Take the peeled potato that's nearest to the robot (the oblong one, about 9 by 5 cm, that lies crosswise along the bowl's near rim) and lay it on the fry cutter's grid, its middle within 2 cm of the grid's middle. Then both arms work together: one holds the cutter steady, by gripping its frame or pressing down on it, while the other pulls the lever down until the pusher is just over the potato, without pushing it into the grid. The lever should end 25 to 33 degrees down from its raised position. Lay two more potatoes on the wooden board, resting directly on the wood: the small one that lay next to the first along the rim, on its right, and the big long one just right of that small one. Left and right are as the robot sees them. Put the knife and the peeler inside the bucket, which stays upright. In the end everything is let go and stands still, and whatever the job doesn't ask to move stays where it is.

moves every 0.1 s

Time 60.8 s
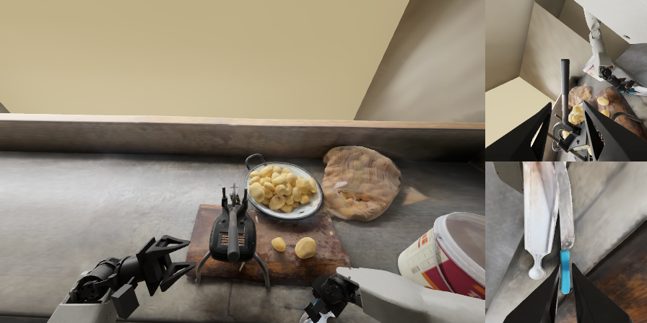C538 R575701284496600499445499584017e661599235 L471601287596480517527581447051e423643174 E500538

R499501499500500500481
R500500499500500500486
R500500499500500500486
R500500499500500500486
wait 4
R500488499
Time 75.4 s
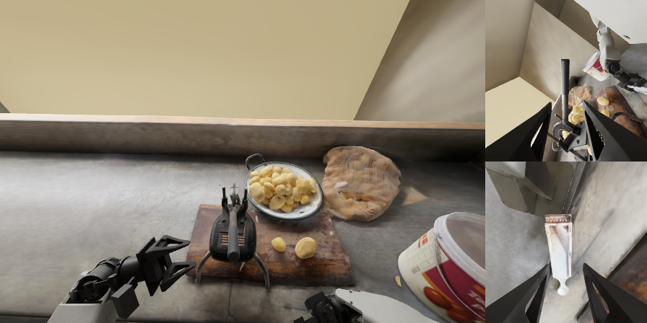C538 R566699271496600500467499594055e657610221 L471601287596480517527581447051e423643174 E500538

R499510496e495508491
R499506497e496507492
R498505494
R499502495499499500460
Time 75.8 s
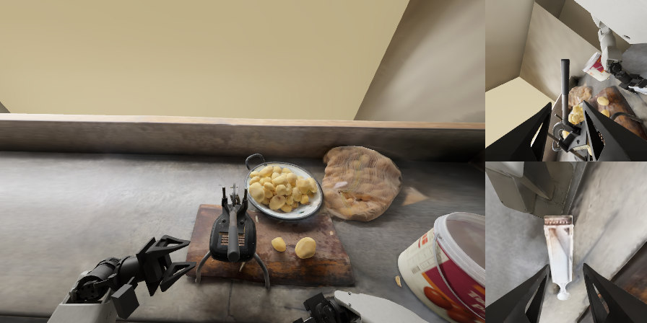C538 R565700270496600501467498594048e656612219 L471601287596480517527581447051e423643174 E500538

R499501497499499500460
R500501498499500500473
R500501499500500500494
R499502501
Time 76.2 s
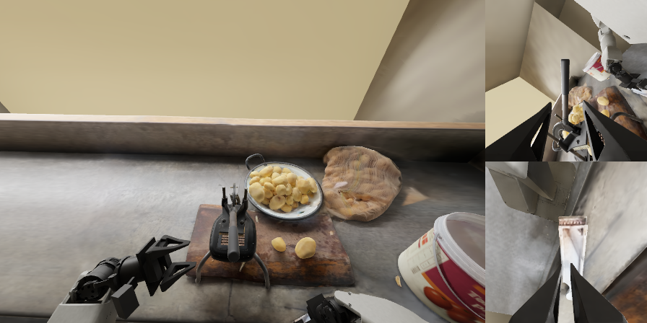C538 R566700269496600499467500594014e656612219 L471601287596480517527581447051e423643174 E500538

hold
hold
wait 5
R500498501501500500525
R500495501501500500525
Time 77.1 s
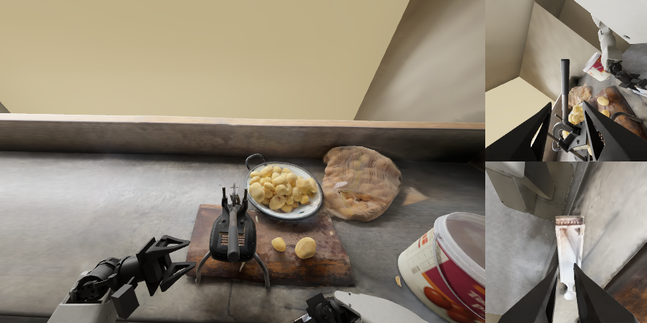C538 R565700270496600501467498594031e656612219 L471601287596480517527581447051e423643174 E500538

R498496501499499500531
R495497504499499500518
R495499504499500500510
R496501503e494509497
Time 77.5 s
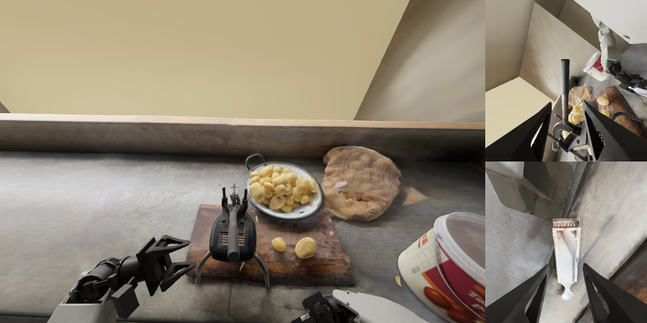C538 R564700271496600501466498594055e655613219 L471601287596480517527581447051e423643174 E500538

R499504500e495508494
R499507497
R499509492
R499505494
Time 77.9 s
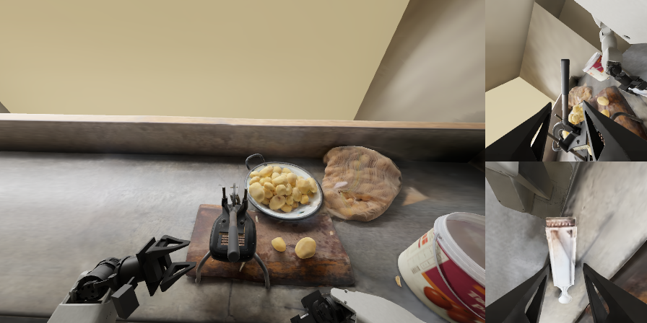C538 R564702273496600501466498594055e654615218 L471601287596480517527581447051e423643174 E500538

R500501496
R499500497498499500460
R500500497499499500460
R500500497499500500473
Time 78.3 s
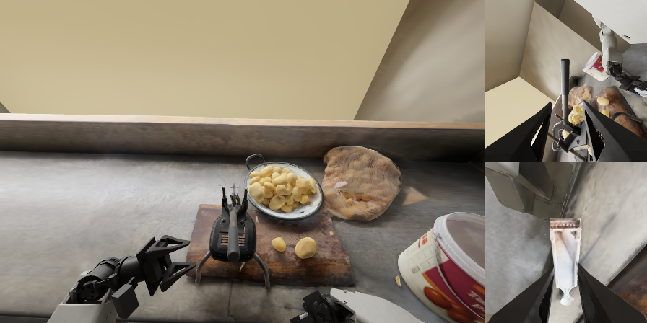C538 R564702272496600501466498594035e654615218 L471601287596480517527581447051e423643174 E500538

R500499496498500500481
R500499498499500500481
R500499499500500500481
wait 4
R500489499
R500478500
R509463502
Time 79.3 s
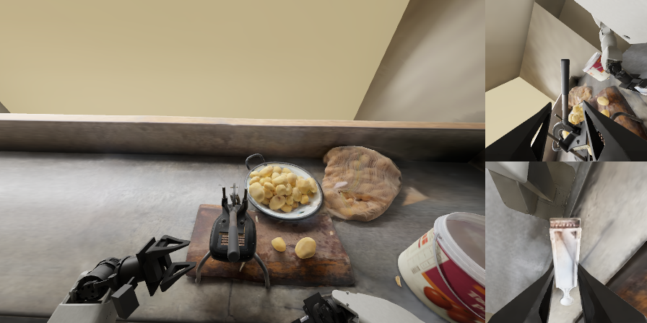C538 R563698269495600498465500594035e656612218 L471601287596480517527581447051e423643174 E500538

R519454507
R535452512501499499490
R544456513e529449496
R550458512501498498490
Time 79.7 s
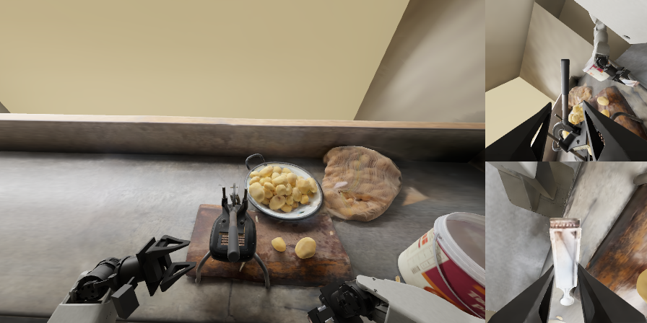C538 R575679275495600500465498594035e665597218 L471601287596480517527581447051e423643174 E500538

R551459507
R545464500498498499490e524431497
R535470504e517444498
R535469509e514443500
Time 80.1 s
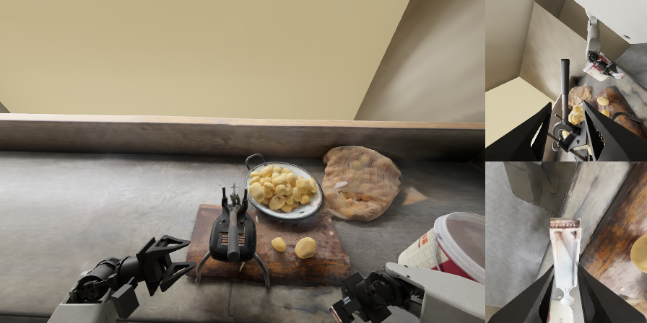C538 R588668276495600498463500593035e672577217 L471601287596480517527581447051e423643174 E500538

R528477505
R528478504500499498490
R522481504
R525477506
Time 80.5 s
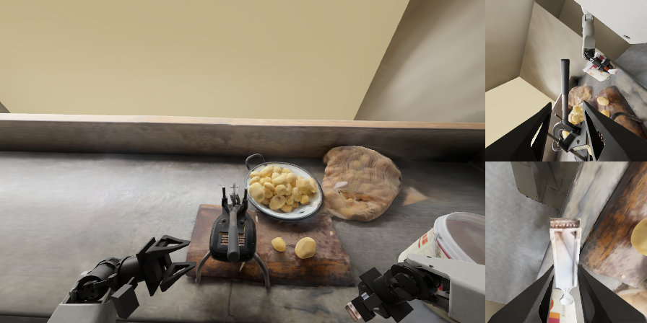C538 R597660277495600497462501593035e675559217 L471601287596480517527581447051e423643174 E500538

R524479507
R529474508501499498490
R524477509
R527474509
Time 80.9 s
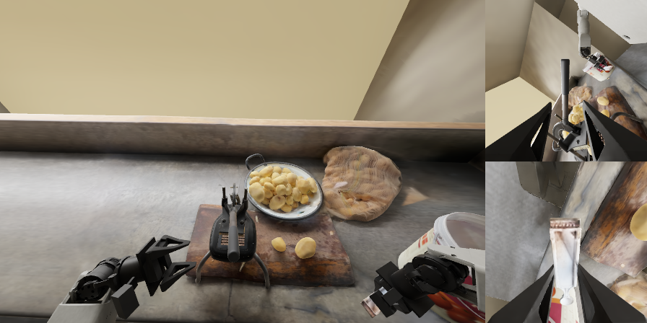C538 R606652278496600496461502592035e675542215 L471601287596480517527581447051e423643174 E500538

R523478509
R529473510501499499490
R524479508
R530473509
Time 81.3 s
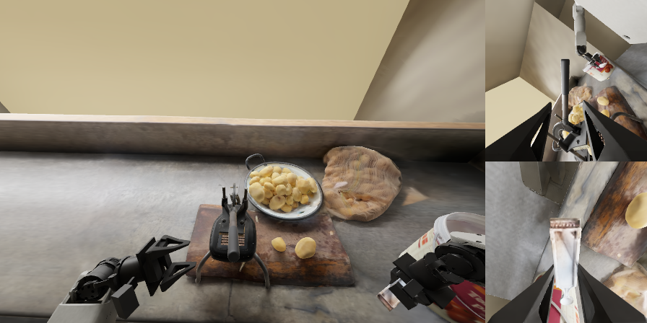C538 R615643280496600496460502591035e673528213 L471601287596480517527581447051e423643174 E500538

R523479507
R531471510502500499490
R539464512502499499490
R549458514501499499490
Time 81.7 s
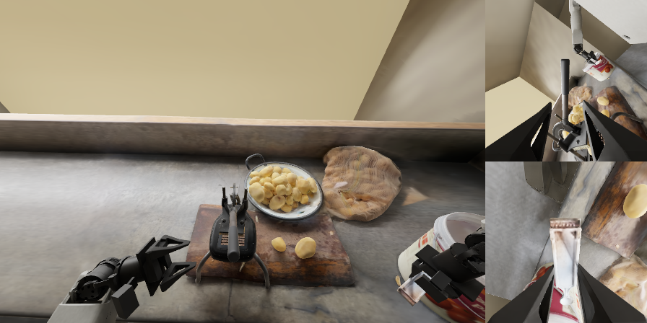C538 R626633282495600496458502591035e670515208 L471601287596480517527581447051e423643174 E500538

R555457516502499497490
R547468514
R540478511
R536484510500500500490
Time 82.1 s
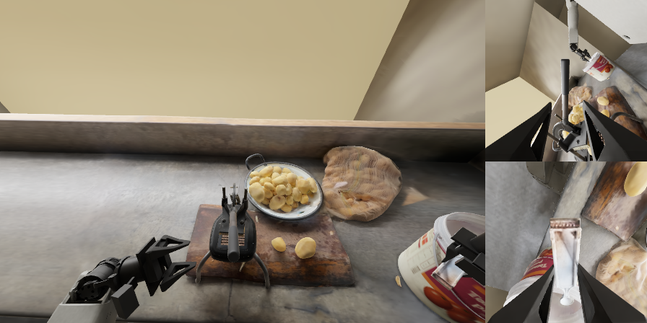C538 R644622288497600497457502590035e665505203 L471601287596480517527581447051e423643174 E500538

R524489507
R526492509501499500490
R531493509
R539494511e500499503
